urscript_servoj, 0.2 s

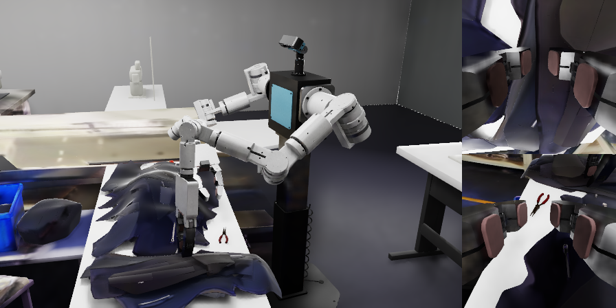R joints 160 -79 -153 -64 105 61 -54, 478 171 109, 0 85 -53, 100 1 0, 46. L joints -146 -82 135 -68 -30 107 143, 668 430 35, 10 16 -98, -2 99 16, 36. Camera 943 1677 879, -32 -88 -34, -94 34 0
servoj([2.8002, -1.3754, -2.6688, -1.1240, 1.8349, 1.0598, -0.9466]) # right
rq_move(139) # right
servoj([-2.5503, -1.4284, 2.3581, -1.1809, -0.5269, 1.8713, 2.4912]) # left
rq_move(164) # left

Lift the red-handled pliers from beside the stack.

servoj([2.7974, -1.3737, -2.6657, -1.1245, 1.8372, 1.0557, -0.9535]) # right
rq_move(140) # right
servoj([-2.5891, -1.4330, 2.3267, -1.2060, -0.5604, 1.9424, 2.4557]) # left
rq_move(150) # left
